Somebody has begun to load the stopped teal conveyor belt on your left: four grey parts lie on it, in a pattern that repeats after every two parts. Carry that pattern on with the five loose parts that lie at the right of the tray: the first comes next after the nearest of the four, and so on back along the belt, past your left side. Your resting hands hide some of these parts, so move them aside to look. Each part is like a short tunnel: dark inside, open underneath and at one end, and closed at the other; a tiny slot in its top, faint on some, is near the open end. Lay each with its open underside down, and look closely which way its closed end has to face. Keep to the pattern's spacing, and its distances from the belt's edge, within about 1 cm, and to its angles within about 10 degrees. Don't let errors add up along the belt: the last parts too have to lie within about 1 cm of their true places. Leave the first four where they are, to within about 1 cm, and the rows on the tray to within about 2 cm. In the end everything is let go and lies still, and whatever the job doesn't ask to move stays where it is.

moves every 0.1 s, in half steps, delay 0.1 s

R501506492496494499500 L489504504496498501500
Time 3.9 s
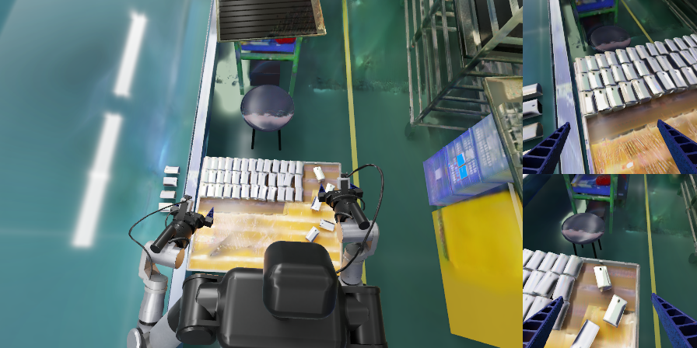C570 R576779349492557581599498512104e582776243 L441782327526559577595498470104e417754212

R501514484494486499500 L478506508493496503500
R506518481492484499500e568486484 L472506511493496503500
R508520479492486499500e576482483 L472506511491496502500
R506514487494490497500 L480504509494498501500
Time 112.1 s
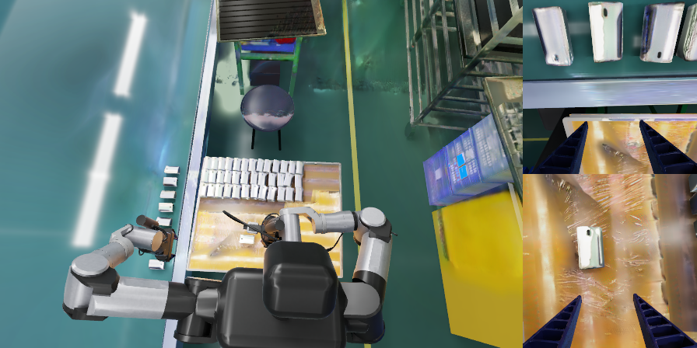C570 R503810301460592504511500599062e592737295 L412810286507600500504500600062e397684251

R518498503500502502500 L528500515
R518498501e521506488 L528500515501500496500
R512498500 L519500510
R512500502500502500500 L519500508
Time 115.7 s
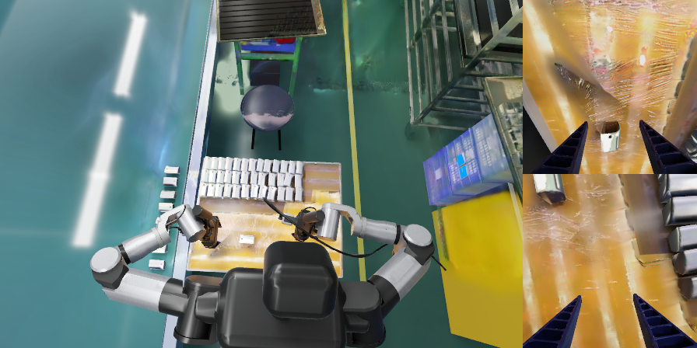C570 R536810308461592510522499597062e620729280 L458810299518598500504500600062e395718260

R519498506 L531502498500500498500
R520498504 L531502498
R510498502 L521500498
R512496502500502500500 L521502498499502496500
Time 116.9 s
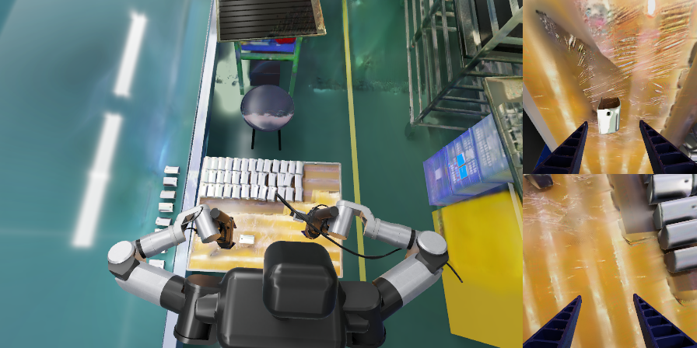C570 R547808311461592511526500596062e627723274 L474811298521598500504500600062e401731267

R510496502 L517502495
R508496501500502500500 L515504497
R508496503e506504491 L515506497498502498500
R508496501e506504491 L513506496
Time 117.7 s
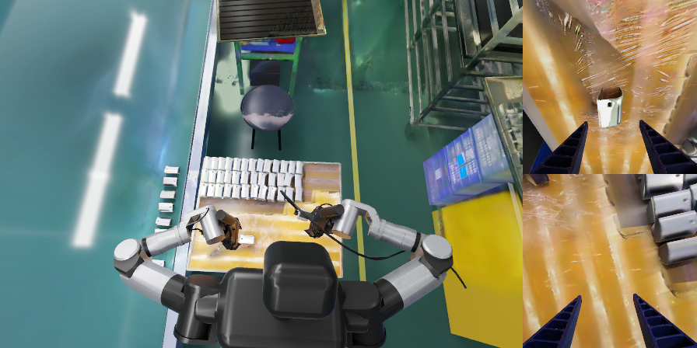C570 R550806311461591512528500596062e628722272 L479812298523597499505500600062e403734268

R506496501500502500500 L509506496
R506496501 L509506496500500498500
R504496501 L511504498
R504496501 L511506494
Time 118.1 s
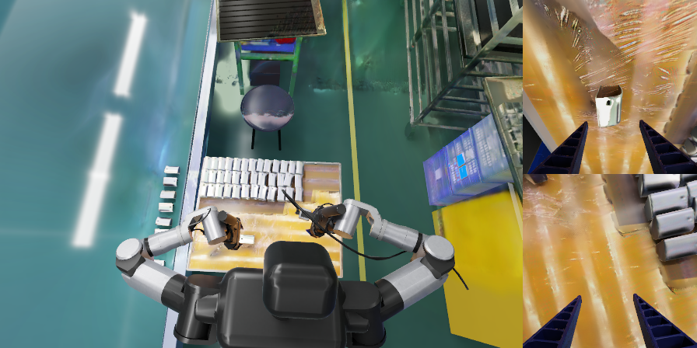C570 R551806312461591512529500596062e629721271 L481813298523597500504499600062e404736269

R506496501 L511506494
R506496503 L509504496
R504498501 L509504498
L505504497
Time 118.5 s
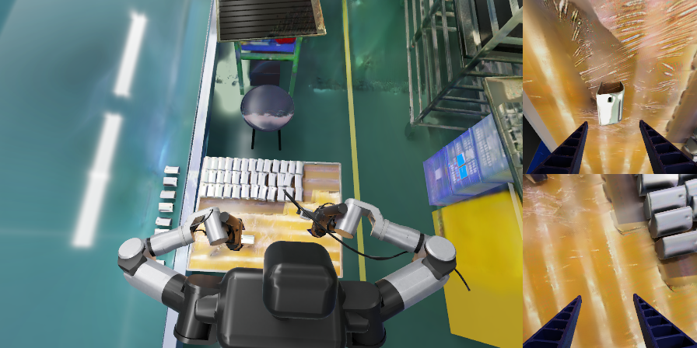C570 R552805312461591512529500596062e630721271 L483813297524597500505499600062e405737269

L503502496
hold
hold
L505514497
L507526497
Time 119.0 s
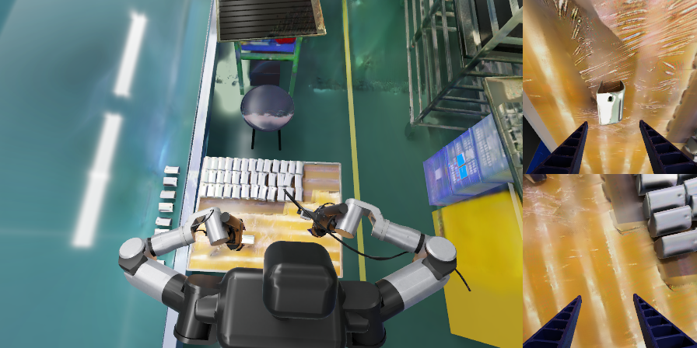C570 R553805312461591512529500596062e630720271 L483814297523597500505499600062e406738269

L507530495498502500500
L505526495
L505526495
L507530495
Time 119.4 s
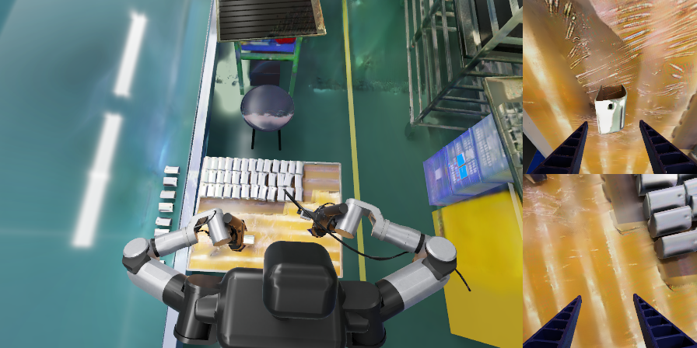C570 R553805312461591512529500596062e630720271 L485819297523597499505499600062e407741269

L507528495
L505524497498500498487
L505524497498500498487
L503516496498500500471
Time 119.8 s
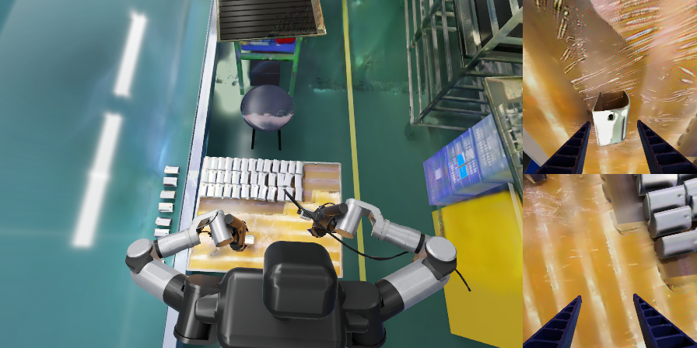C570 R552805312461591512529500596062e630720271 L486824297524597499506499600054e408744269

L501508496500500500477
L500504498500500500488
L501504496500500500494
L499492496498500500494
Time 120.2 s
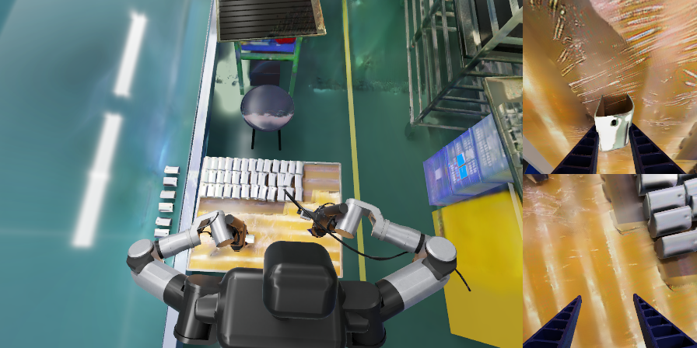C570 R552805312461591512529500596062e630720271 L486825297524597499506499600034e409744268

L499480496498500500494
L498470500500500500504
L501470504
L501472504e500498500
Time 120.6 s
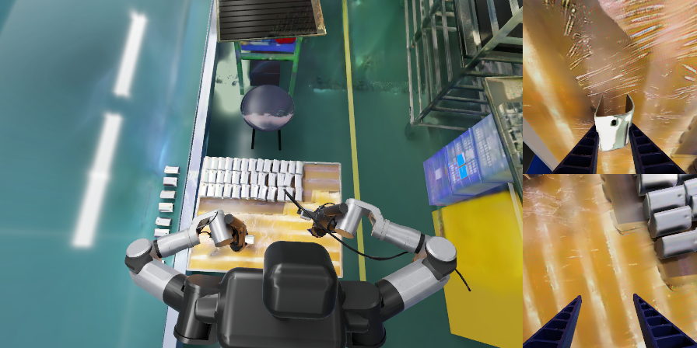C570 R552805312461591512529500596062e630720271 L486821296524597498505501600034e408743269

L500470502e500498500
L502470498
L500470500
L499470504
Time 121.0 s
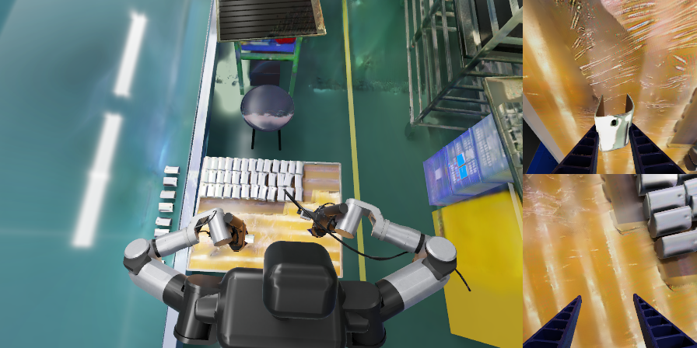C570 R552805312461591512529500596062e630720271 L486816296524597498506501600034e407742269

L499468504
L500476502
L500488502
hold
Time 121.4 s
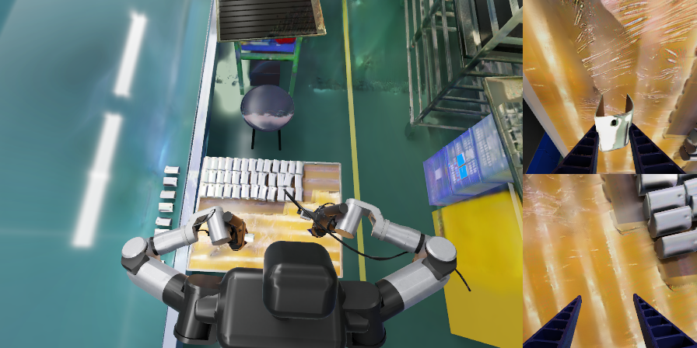C570 R552805312461591512529500596062e630720271 L486811296525597498506500600034e407739270

hold
hold
L487498502
L475498504
L471500503
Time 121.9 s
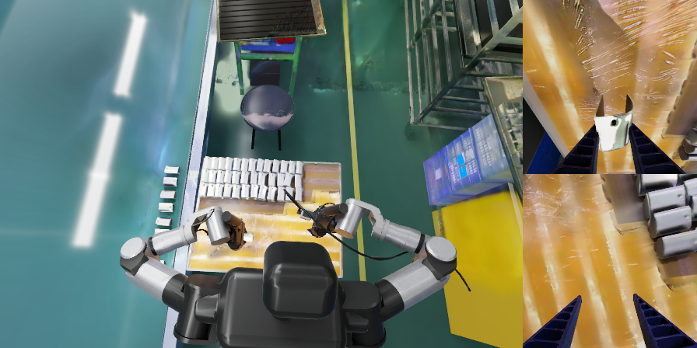C570 R552805312461591512529500596062e630720271 L484810296524597499506500600034e406738270

L471502501
L471502501
L469502500
L469502502
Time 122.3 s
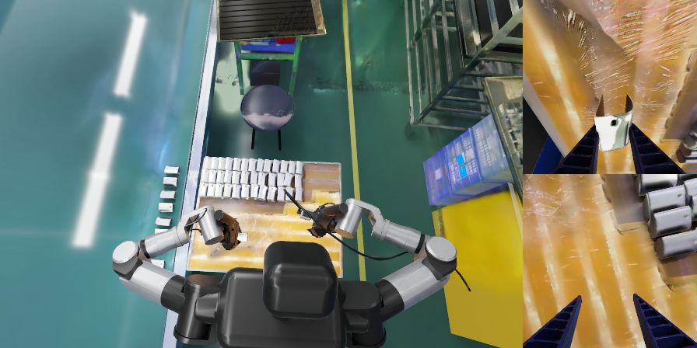C570 R552805312461591512529500596062e630720271 L479810297525597499506500600034e402734266

L469502502
L481502503
L482502501
L476500500
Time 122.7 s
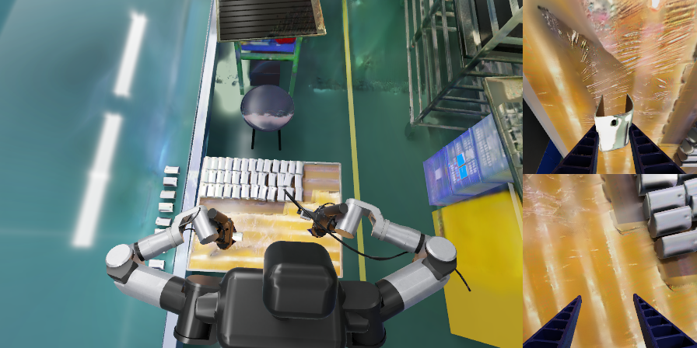C570 R552805312461591512529500596062e630720271 L474810297524597499506500600034e399730264

L470502499
L470502499
L470502499
L469502500
